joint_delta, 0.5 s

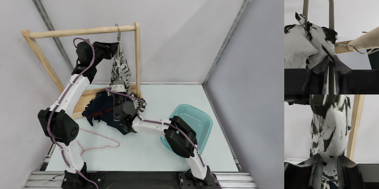R joints 60 122 92 68 50 -32, 394 110 369, 91 7 40, 7 -100 1, 23. L joints -9 110 116 2 16 -88, 552 137 494, 90 -43 13, -15 -2 99, 11. Camera -111 -7 825, 67 0 -74, 1 -100 0

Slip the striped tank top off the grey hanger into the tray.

R508492490511503486477 L495475483528497502489
